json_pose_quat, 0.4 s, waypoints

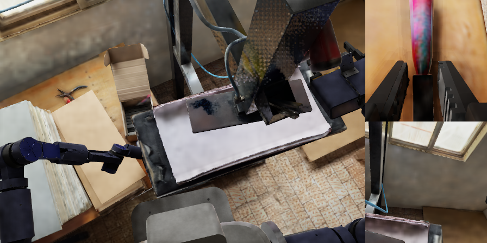R 414 -411 676, 93 1 -36, 13 -94 31, 82. L 390 4 23, -9 -58 -81, -95 -19 24, 18. Camera 122 -1 1273, 32 -7 -94, -21 -98 0
{"right": {"position": [0.414, -0.411, 0.676], "rotation": [0.093, 0.811, 0.141, 0.560], "gripper": 0.082}, "left": {"position": [0.390, 0.004, 0.023], "rotation": [0.272, 0.756, -0.577, 0.147], "gripper": 0.018}}

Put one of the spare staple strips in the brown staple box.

{"right": {"position": [0.414, -0.412, 0.676]}, "left": {"position": [0.391, 0.005, 0.024], "gripper": 0.026}}
